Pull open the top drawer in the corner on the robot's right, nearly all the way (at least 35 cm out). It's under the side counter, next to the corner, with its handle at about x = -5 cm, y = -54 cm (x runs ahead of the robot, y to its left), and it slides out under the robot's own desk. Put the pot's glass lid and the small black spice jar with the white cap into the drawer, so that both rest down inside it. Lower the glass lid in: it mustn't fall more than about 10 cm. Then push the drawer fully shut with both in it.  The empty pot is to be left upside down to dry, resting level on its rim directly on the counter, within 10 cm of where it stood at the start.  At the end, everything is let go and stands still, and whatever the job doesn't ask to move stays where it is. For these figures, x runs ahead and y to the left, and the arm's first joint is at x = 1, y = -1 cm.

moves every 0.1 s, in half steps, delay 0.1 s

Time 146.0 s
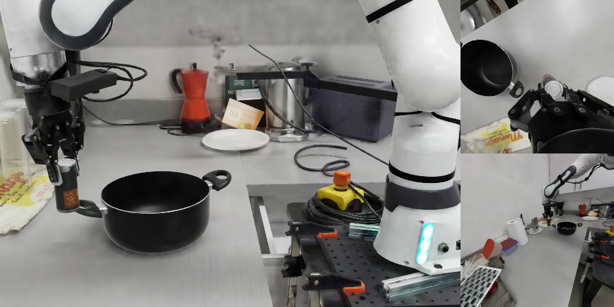C519 R429595476514599494461500408041e532487492

R577492558500490503490
R582492565500488503490
R570492554500490503490
R572492555503492503490
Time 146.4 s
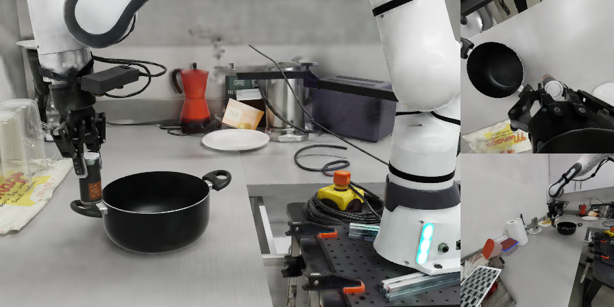C519 R437595485514599494466500406041e539482493

R574492555503490503490
R579494562503490503490
R567494551501492501490
R569492555501492501490
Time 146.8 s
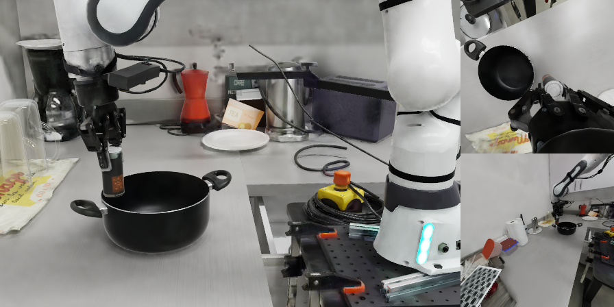C519 R446595494514599495470500405041e545477494

R570494557500490503490
R576494565502488504490
R566494553503490503490
R567492554503490503490
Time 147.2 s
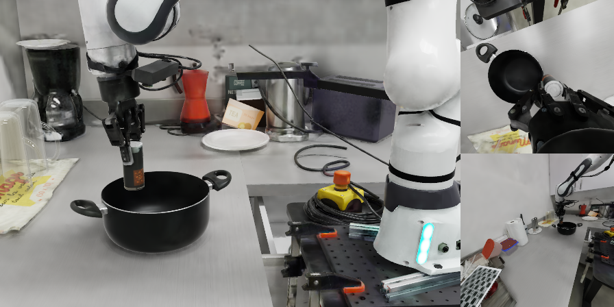C519 R454595503515599495474499403041e551474494

R569492555503490503490
R573494562503488503490
R563494553503492503490
R564494554503492503490
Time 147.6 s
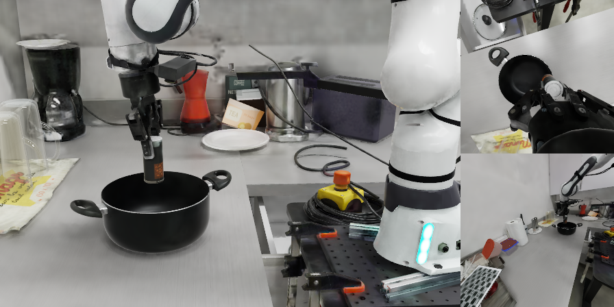C519 R463595512515599496478499402041e557472493

R566494555503490503490
R573496562503488503490
R560494550503490503490
R563496553503490503490
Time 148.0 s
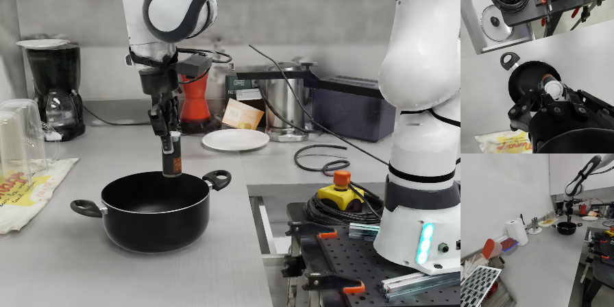C519 R471595521515599497482500402041e561470492

R564496554501490501490
R572496561501490501490
R560496550503492503490
R560498553503492503490
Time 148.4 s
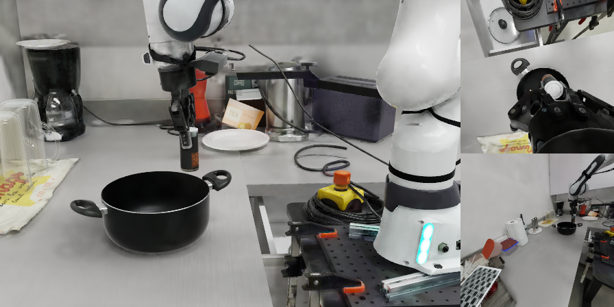C519 R480595530515599497486499401041e565469491

R563498553503490503490
R569500561503488503490
R557498550503490503490
R560500553503492503490
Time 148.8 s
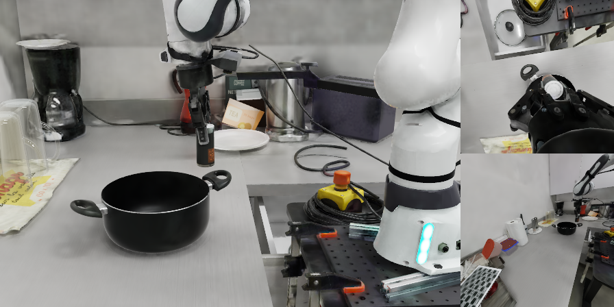C519 R488596538515599498490499400041e568468491

R562500554503492503490
R568502562503490500490
R557500550503492500490
R559502554504490501490
